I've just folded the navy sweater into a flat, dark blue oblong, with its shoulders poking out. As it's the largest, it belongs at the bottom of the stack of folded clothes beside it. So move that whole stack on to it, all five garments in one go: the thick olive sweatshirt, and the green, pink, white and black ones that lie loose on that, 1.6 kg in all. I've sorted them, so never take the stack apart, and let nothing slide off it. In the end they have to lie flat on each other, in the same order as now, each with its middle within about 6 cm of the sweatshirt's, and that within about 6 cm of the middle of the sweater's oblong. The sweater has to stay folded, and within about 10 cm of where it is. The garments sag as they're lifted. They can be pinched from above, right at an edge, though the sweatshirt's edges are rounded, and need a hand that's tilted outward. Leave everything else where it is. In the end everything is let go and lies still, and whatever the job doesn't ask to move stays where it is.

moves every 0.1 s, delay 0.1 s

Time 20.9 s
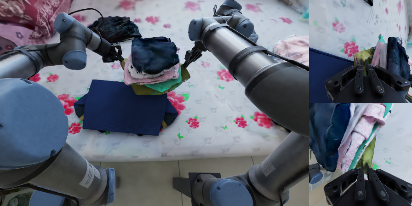C562 R542638381458589481573546550010 L454639391550581530575442533010

R488499488 L487500488
R489500488 L487501488
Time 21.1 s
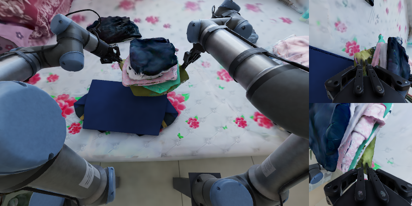C562 R540638379458589481573546550010 L452639389550581530575442533010

R489500488 L488500488
R492500492 L491501492
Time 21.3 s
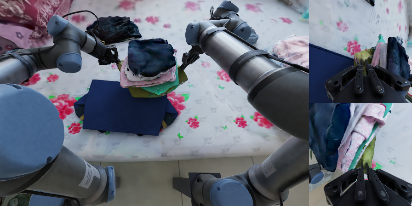C562 R537638376458589481573546550010 L450639387550581530575442533010

R492500492 L491500491
R491499491 L490501490
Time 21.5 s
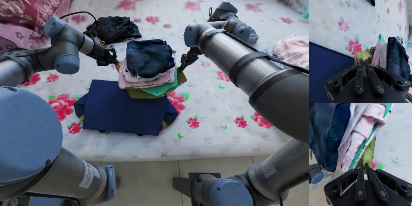C562 R536638375458589481573546550010 L448639385550581530575442533010

R488500488 L487501487
R488499488 L487501488
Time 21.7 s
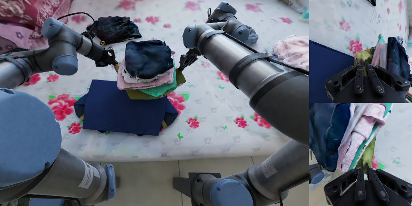C562 R534638373458589481573546550010 L446639383550581530575442533010

R488500488 L487500488
R489500488 L488500488
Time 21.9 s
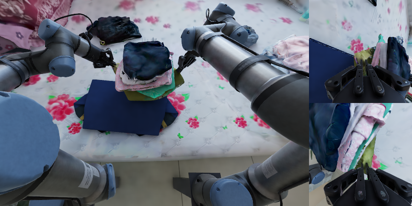C562 R532638371458589481573546550010 L444639381550581530575442533010

R489500488 L488500488
R489500488 L488501488
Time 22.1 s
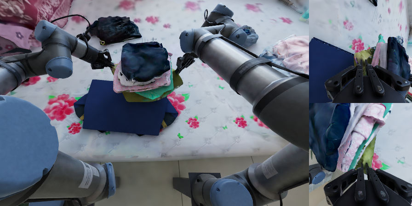C562 R530638369458589481573546550010 L442639379550581530575442533010

R492499491 L491501492
R492500491 L491501492
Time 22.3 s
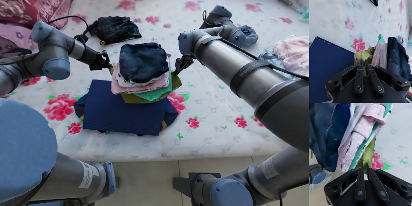C562 R528638367458589481573546550010 L440639377550581530575442533010

R491500490 L490500491
R488500487 L487500487
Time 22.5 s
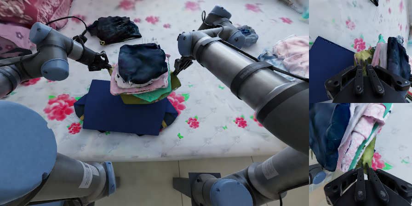C562 R527638366458589481574546550010 L439640376550581530575442532010

R488500488 L487500488
R488500488 L487501488
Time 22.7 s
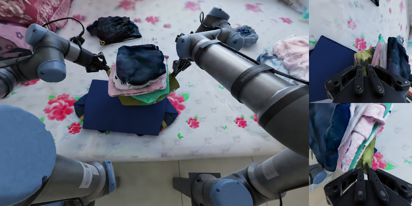C562 R524638363458589481573546550010 L437639373550581530575442533010

R489500488 L488501488
R489500487 L488501488
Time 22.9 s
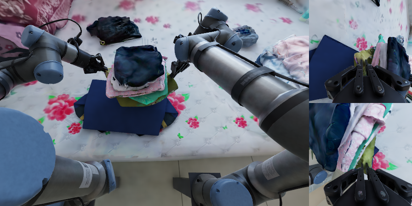C562 R522638361458589481573546550010 L434640371550581530575442533010

R489500488 L488500488
R492500491 L491501492
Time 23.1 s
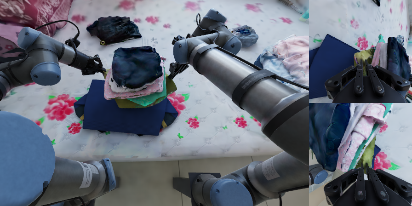C562 R520638359458589481573546550010 L432640369550581530575442533010

R492500492 L491500491
R491500491 L490501491
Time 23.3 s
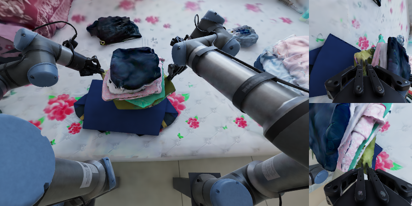C562 R519638357458589481573546550010 L431640368550581530575442532010

R488500488 L487501488
R488500488 L488501488
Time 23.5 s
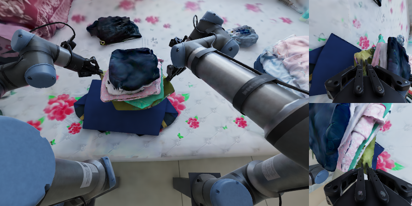C562 R517638356458589481573546550010 L429640366550581530575442533010

R489500487 L488501488
R489500488 L488500488
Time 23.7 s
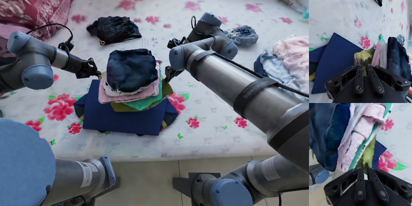C562 R515638354458589481574546550010 L427640364550581530575442533010

R489500488 L488501488
R488501488 L488500488
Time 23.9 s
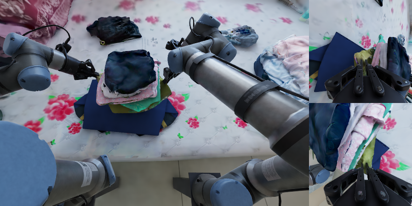C562 R513638351458589481573546550010 L425640362550581530575442533010

R492500491 L491501491
R492501491 L491502491
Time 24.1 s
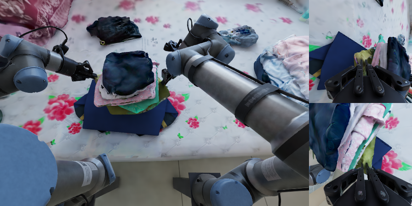C562 R511638349458589481573546550010 L423640360550581530575442533010

R491503491 L491504491
R489504488 L488504488
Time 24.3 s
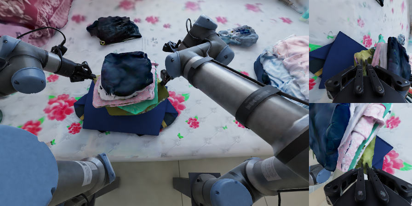C562 R509638348458589481573546550010 L421640358550581530575442532010

R489504488 L488504489
R489504488 L488504488
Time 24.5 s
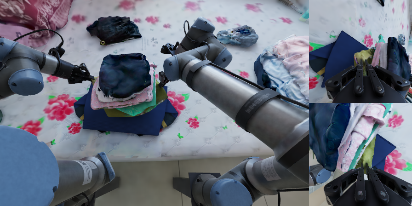C562 R507639346458589481573546550010 L419641356550581530575442533010

R489504488 L488505488
R489504488 L488504488
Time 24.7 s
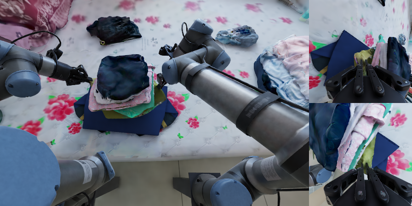C562 R505639344458589481573546550010 L417641354550581530575442532010

R491503490 L490504490
R492507492 L492507492
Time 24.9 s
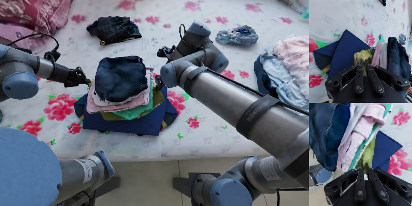C562 R503640342458589481573546550010 L415642352550581530575442532010

R493510492 L493510493
R493513492 L492513492
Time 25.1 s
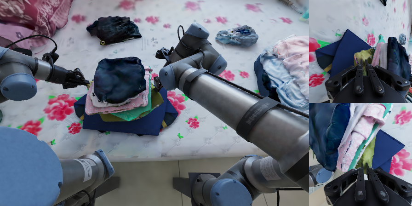C562 R502641340458589481573546550010 L414643351550581530575442533010

R492513492 L492513492
R492513492 L492514492
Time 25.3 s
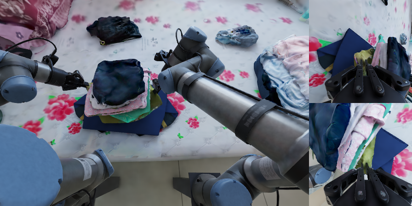C562 R501643339458589481573546550010 L413645349550581530575442533010

R494511494 L494511494
R498512496 L496512497
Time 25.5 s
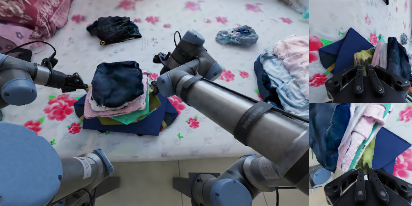C562 R499645338458589481573546550010 L411647348550581530575442533010

R500514498 L497514499
R501518498 L496518499
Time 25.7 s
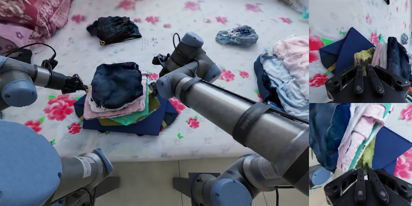C562 R499647337458589481573546550010 L411649347550581530575442533010

R501519498 L496518499
R501519498498500500491 L496518499499500500490
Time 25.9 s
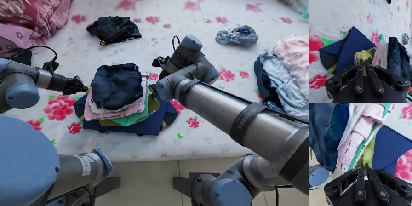C562 R499650337458589481573546550010 L410652347550581530575442532010

R501513498 L498512500
R501512499 L498512500498500500491
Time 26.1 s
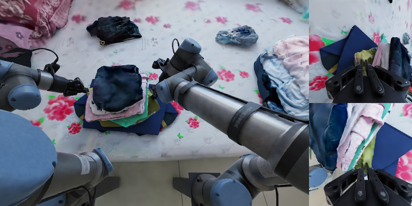C562 R499653337458589480573546550010 L410655347550582530575442533010

R502512499499500500491 L499512500
R503515499 L498515500498500500491
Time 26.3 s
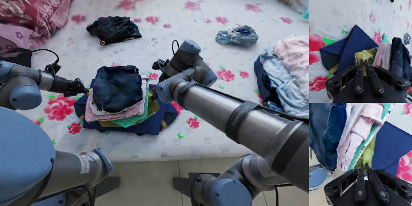C562 R499654337458588480573546550010 L409656347549582529575443533010

R503514499498500500491 L499514500
R502513499 L499513500498500500491
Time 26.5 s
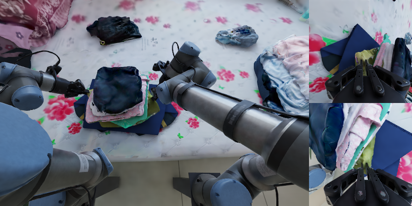C562 R499657337458588479573547549010 L409659347549582528575443534010

R501512499498500500491 L500511500
R501508499 L500508500
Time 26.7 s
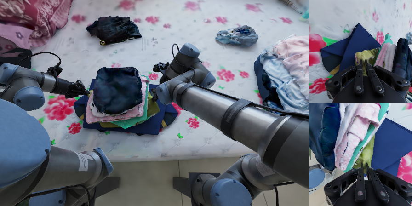C562 R500659337458588478573547549010 L408661347549583528575444534010

R500507499 L500507500499500500491
R501507499498500500491 L501508499
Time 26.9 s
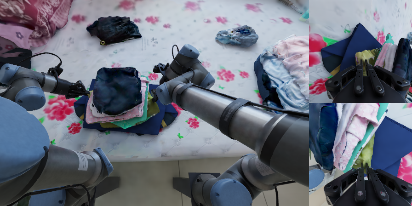C562 R500660337458588478573548548010 L408662347549583527575444534010

R500509499 L501509499498500500491
R501508499 L501509499
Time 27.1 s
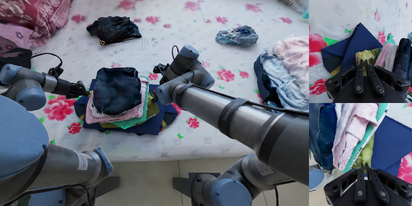C562 R500661337458588477573548548010 L408663348549583527576445535010

R500507499 L501508499
R500507499 L501507499
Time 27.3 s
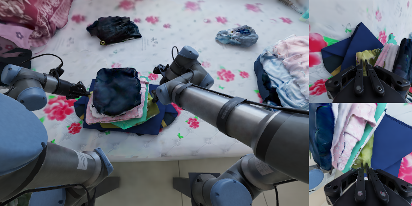C562 R500662337458588477574548548010 L408664347548583526576445535010

R500507499499500500491 L501506499
R500506499 L501506499498500499491
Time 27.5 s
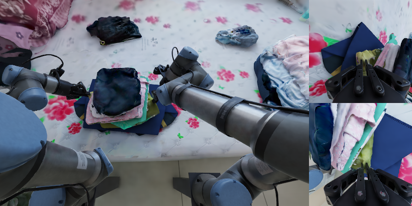C562 R500663337458588477574548548010 L408665348548583526576445535010

R500505499 L501506499
R500504499 L501506499
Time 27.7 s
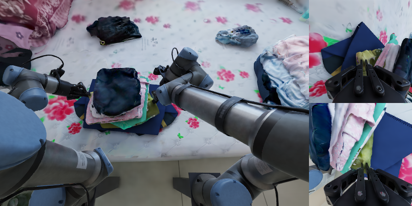C562 R500664337458587476574548547010 L408666348549583526575445536010

R500505499499500501491 L502505499
R500504499 L502505499
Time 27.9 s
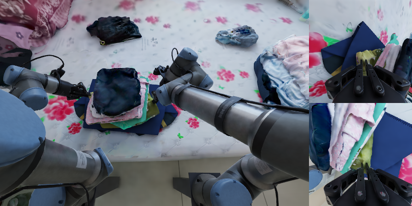C562 R500664337458587476573549547010 L408666348549584525575445536010

R500505499 L501505499
R500504499 L501505499
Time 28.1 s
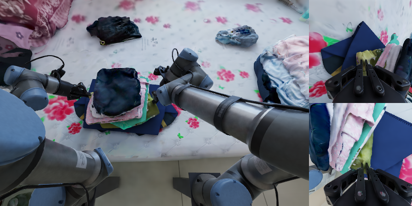C562 R500665337457587476573549547010 L408667348549584525575445536010

R500505499 L501505499
R500504499 L501505498
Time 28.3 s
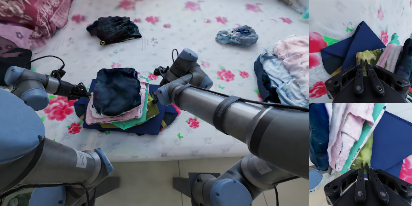C562 R500665337457587476573549547010 L408667348549584525575445536010

R501505499 L501505498
R501505499 L501505498
